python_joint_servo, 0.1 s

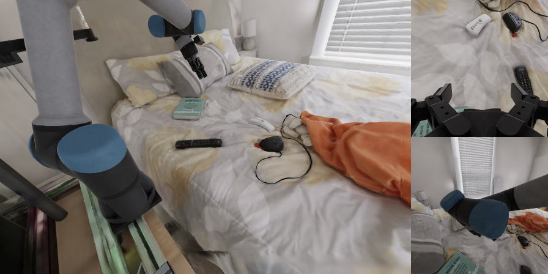R joints -153 -65 91 -109 -119 76, 532 284 239, 12 -48 -87, -75 -62 24, 85. Camera 35 -384 502, 45 65 -61, 77 -63 -12
arm.servo_j([-2.675, -1.135, 1.592, -1.902, -2.078, 1.321])
arm.gripper.move(0.085)

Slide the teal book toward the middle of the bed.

arm.servo_j([-2.480, -0.932, 1.501, -1.983, -2.192, 1.546])
